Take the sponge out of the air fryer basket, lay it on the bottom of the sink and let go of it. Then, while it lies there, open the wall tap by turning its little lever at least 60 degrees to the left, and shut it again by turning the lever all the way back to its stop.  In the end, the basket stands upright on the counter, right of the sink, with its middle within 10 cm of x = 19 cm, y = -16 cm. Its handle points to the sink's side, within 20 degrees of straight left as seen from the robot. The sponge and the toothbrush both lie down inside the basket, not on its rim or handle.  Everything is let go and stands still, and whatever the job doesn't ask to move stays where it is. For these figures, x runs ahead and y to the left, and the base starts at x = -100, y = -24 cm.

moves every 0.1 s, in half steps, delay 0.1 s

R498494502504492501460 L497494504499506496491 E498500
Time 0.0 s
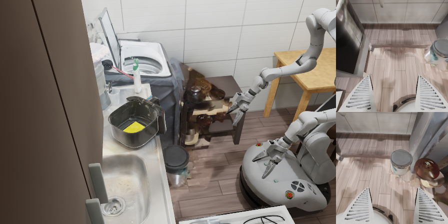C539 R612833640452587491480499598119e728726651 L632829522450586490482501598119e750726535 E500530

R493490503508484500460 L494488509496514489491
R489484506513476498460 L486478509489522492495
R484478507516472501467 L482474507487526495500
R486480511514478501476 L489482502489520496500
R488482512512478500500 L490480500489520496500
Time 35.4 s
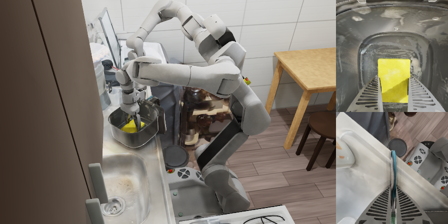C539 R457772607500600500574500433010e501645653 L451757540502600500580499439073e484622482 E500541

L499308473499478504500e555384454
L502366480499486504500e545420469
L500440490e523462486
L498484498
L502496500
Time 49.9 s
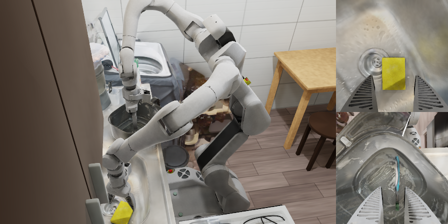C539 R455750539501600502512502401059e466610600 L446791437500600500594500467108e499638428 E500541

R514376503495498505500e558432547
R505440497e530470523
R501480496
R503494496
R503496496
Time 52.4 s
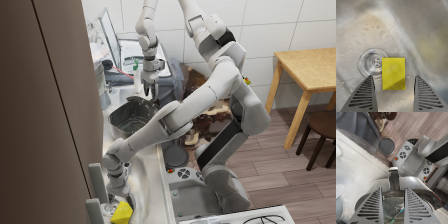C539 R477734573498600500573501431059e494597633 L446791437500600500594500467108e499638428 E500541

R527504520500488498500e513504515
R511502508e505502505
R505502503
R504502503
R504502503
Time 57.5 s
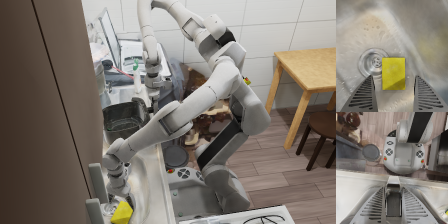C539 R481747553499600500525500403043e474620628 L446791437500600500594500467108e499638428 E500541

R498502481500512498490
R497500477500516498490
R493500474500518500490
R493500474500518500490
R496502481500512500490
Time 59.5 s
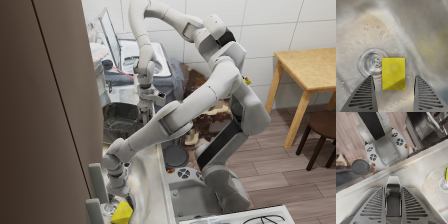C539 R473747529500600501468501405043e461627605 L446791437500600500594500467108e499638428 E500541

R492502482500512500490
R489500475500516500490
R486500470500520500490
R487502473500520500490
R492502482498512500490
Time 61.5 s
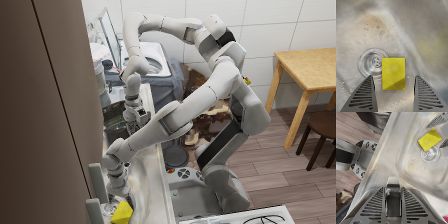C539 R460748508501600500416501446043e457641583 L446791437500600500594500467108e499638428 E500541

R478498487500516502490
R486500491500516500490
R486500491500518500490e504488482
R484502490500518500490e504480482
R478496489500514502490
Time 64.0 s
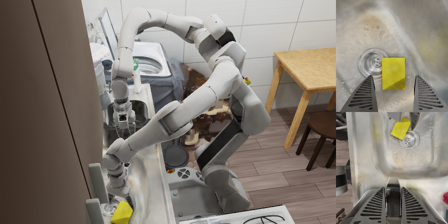C539 R448750505501600501401501488042e461630571 L446791437500600500594500467108e499638428 E500541

R489494496
R490496498
R492498498
R492498498
R494498499
R496498499
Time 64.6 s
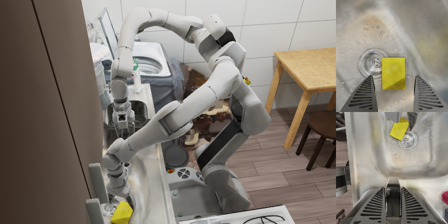C539 R447749504501600501401501489042e461628571 L446791437500600500594500467108e499638428 E500541

hold
hold
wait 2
R500500500500502500524
R500500500500502500524
R502500500500500500522
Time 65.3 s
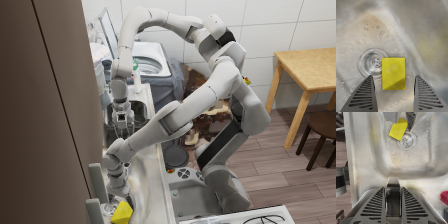C539 R446749504500600500401500489052e461628571 L446791437500600500594500467108e499638428 E500541

R506500501500500500505
R504500501
hold
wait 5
R498492502498502500500e500492510
R489468506490508500500e500470539
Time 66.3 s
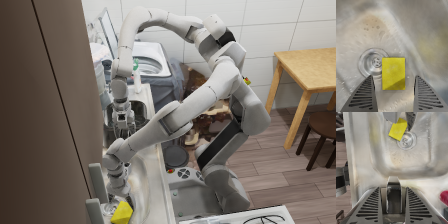C539 R447749504500600500401500490065e461627573 L446791437500600500594500467108e499638428 E500541

R478436508479516504500e502444578
R471406512470526506500e511426613
R476380509464532507500e527420634
R483364503460534508500e544426644
R494362499458536507500e555442640
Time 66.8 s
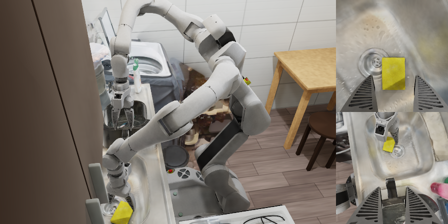C539 R445728505496597478400498510065e464614594 L446791437500600500594500467108e499638428 E500541

R504372499462534506500e557460626
R507396497469526504500e551476597
R504434499481516502500e534488560
R498470500491508502500e515496526
R498492500
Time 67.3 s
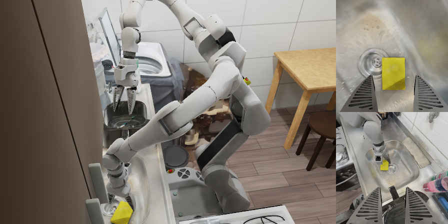C539 R447705505486589456405500532065e475606618 L446791437500600500594500467108e499638428 E500541

hold
hold
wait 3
R493500494e498502498
R476502479493502503500e491508492
R452504455487504503500e482518488
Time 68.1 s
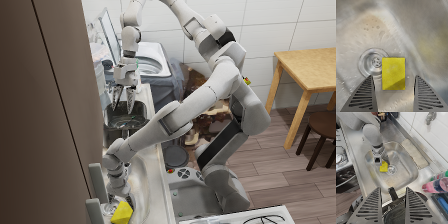C539 R445704504484588455406500533065e475606618 L446791437500600500594500467108e499638428 E500541

R428506436483508505500e474528478
R408510422480510508500e465538470
R394512412475510511500e462548468
R383512404471512512500e461558463
R377516403469512512500e459568461
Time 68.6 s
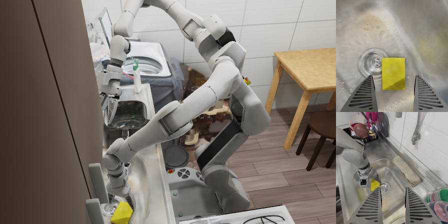C539 R422704485473576441409499540065e468615612 L446791437500600500594500467108e499638428 E500541

R376522409469512514500e460578457
R385526415468512516500e464586458
R396526421468510516500e470592457
R409528428470508516500e476598456
R426528435470508516500e482600457
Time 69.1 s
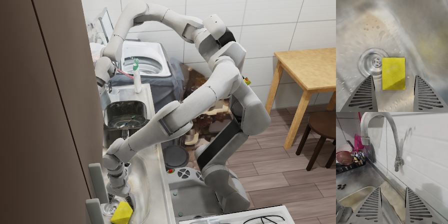C539 R391705464456551426413499550065e460634602 L446791437500600500594500467108e499638428 E500541

R447524442470506516500e490598459
R464520450470504516500e498594463
R480520459472502515500e503590466
R494522468477500512500e508582471
R503522476481500510500e511570476
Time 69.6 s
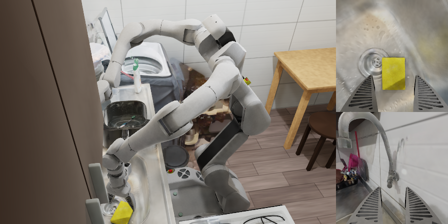C539 R378708451447523418416499554065e458656594 L446791437500600500594500467108e499638428 E500541

R510516480484500509500e510558480
R513512484489500506500e509544486
R512512492493498503500e508526491
R505504495e503512495
R505504497
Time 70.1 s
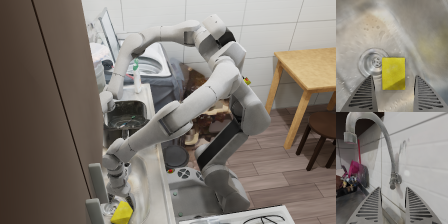C539 R379709448446511416416500554065e460667590 L446791437500600500594500467108e499638428 E500541

R505506497
R505506497
R504504499
hold
hold
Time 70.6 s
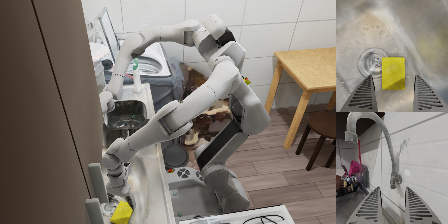C539 R379710448446510416416500554065e460668589 L446791437500600500594500467108e499638428 E500541

R494506491e503506486
R478512469502500500500e508522461
R467514452e515536440
R476512458500502500500e515532446
R492510480e508516473
R502502492
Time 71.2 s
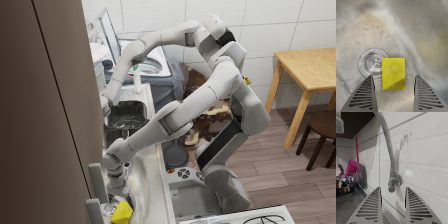C539 R374712441446511417416499555065e462672581 L446791437500600500594500467108e499638428 E500541

hold
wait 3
R500498498500500500495
R500498498500500500495
R498498500500500500492
R498498500500500500492
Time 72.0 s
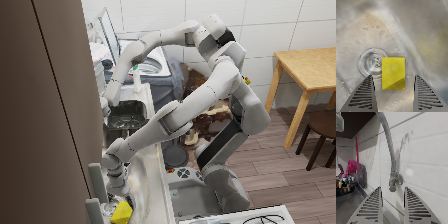C539 R374712440446511417416500555059e462673580 L446791437500600500594500467108e499638428 E500541

R500498500500500500492
R500498498500500500492
R500498500500500500492
R500498500500500500492
R500498500500500500492
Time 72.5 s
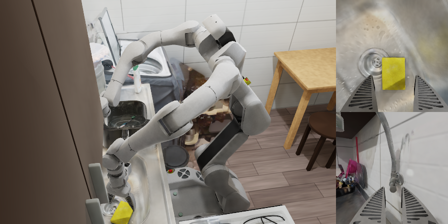C539 R374712440446511417416500554042e462673580 L446791437500600500594500467108e499638428 E500541

R498498500500500500492
R498498502500500500492
R500498500500500500492
R500500500500500500492
R500500500500500500492
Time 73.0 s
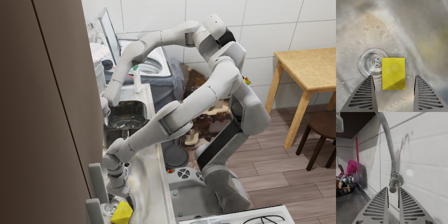C539 R374712440446511417416500554026e462673580 L446791437500600500594500467108e499638428 E500541

R500500500500500500492
R500500500500500500492
R500500500500500500492
R500500502500500500495
R500500502500500500495
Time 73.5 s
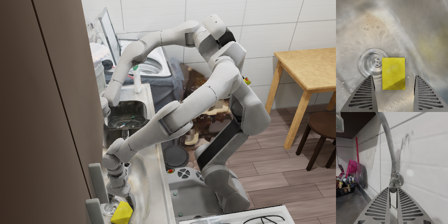C539 R374712440446511417416500554017e462673580 L446791437500600500594500467108e499638428 E500541

R500500500500500500506
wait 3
R500500500506500509500
R500500500512500519500
R500500500519500528500
R500500500522500533500
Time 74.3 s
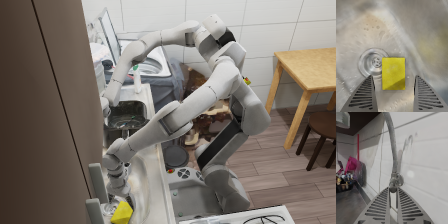C539 R374712440445511417417489554017e462671579 L446791437500600500594500467108e499638428 E500541

R500500500522500533500
R502500498522500533500
R502500498522500533500
R503500496524498534500
R503500496524498534500
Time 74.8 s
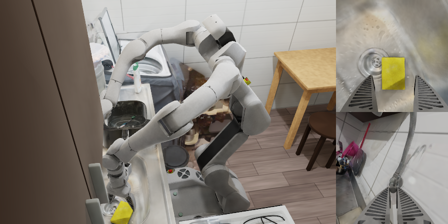C539 R374712440441509420425455549017e461666576 L447791437500600500594500467108e499638428 E500541

R505500495524500534500
R505502495524500534500
R505502495524498534500
R505502495524498534500
R505502495524498534500
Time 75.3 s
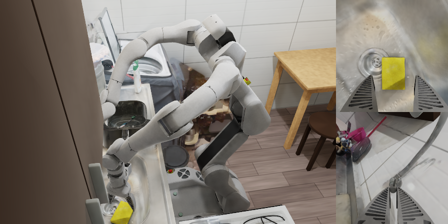C539 R373711441438507422444427538017e460661572 L447791437500600500594500467108e499638428 E500541

R505502495524498534500
R505504495524498534500
R505504495524498534500
R505504495524498534500
R505504495523498529500
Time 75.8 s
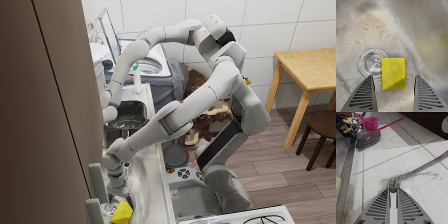C539 R373711441437503423469407521017e461657567 L446791437500600500594500467108e499638428 E500541

R507506495519500526500
R507506497511500515500e500510500
R507506497504498503500e498512510
R504506499
R504506499
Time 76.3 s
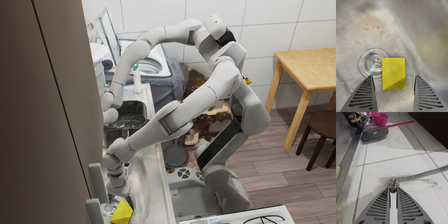C539 R373711441436502423483402512017e462657566 L446791437500600500594500467108e499638428 E500541

R505506497
R505506497
R505506497
R505506497
R504506499
R504506499
R505506497
R504506499
R504506499
R504506499496500491500
R504506499490500481500
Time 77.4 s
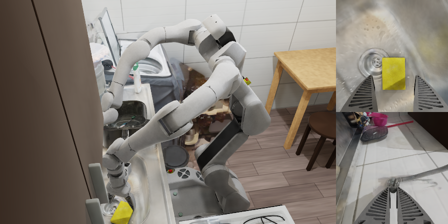C539 R373711441436502423482402512017e462658566 L446791437500600500594500467108e499638428 E500541

R502506498483498474500
R502506498480498469500
R502506500478500467500
R502506500480500467500
R502506502480500467500
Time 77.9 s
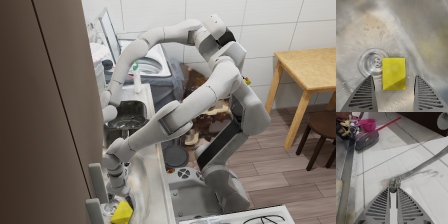C539 R373711441437505422459413527017e461660570 L446791437500600500594500467108e499638428 E500541

R502506502478500467500e499524524
R502506502478500467500e501528523
R500508502478500467500
R500508502480500469500
R500508502480500469500
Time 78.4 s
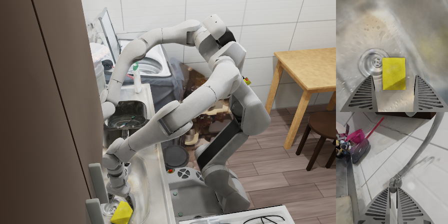C539 R373711440439508421437435542017e461665575 L446791437500600500594500467108e499638428 E500541

R500508502480500467500
R499508504480500467500
R499508504480500467500
R499508504480500469500
R499508504480500469500
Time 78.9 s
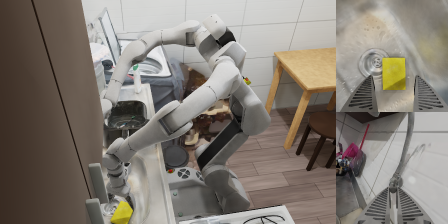C539 R374712440442510419422464551017e462671578 L446791437500600500594500467108e499638428 E500541

R499508504480500467500
R499510504480500467500
R499510504480500469500
R499510504483500472500
R499510504487500475500
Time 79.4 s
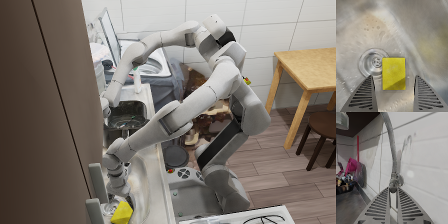C539 R374712440446510417416497554017e464676580 L446791437500600500594500467108e499638428 E500541

R498510502493502486500
R498510502
R498510502
R498510502
R498510502
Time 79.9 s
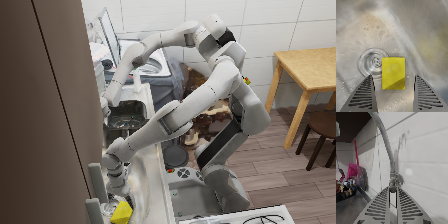C539 R374712440446509416416506554017e464677580 L446791437500600500594500467108e499638428 E500541

R498510502
R498510502
R498510502
R497510504
R498510502
R498510502
R497510504
R498510502
R498508502502500498528
R498508502502500498528
R498502502500500498516
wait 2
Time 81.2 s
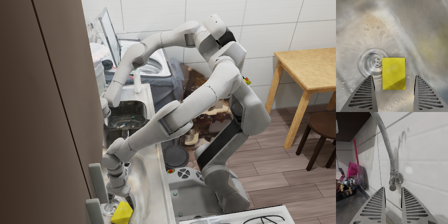C539 R374714440446511416416507555043e464677581 L446791437500600500594500467108e499638428 E500541

hold
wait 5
R504500509502500502500e495494513
R518494532505500507500e487478542
R530486553508500512500e482464566
R525482548504502509500e486466558
